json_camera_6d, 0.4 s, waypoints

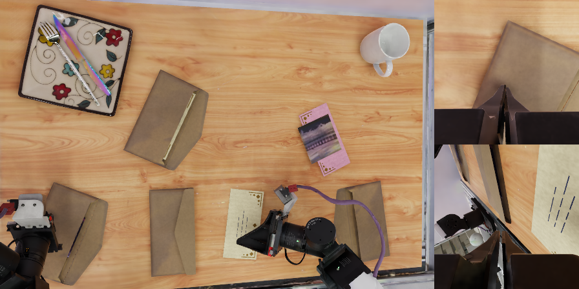R 62 225 817, -91 -17 37, 35 11 93, 5. L -379 165 776, -13 -62 77, 99 -1 16, 0. Camera 857, 18 2 -98
{"right": {"position": [0.062, 0.225, 0.817], "rotation": [0.196, -0.980, 0.039, 0.353, 0.108, 0.929], "gripper": 0.005}, "left": {"position": [-0.379, 0.165, 0.776], "rotation": [0.094, -0.785, -0.613, 0.986, -0.010, 0.164], "gripper": 0.000}}

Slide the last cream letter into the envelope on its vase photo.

{"right": {"position": [0.166, 0.213, 0.845], "rotation": [0.081, -0.997, -0.019, 0.267, 0.003, 0.964], "gripper": 0.012}, "left": {"position": [-0.382, 0.171, 0.788], "rotation": [0.080, -0.811, -0.580, 0.986, -0.020, 0.164], "gripper": 0.000}}
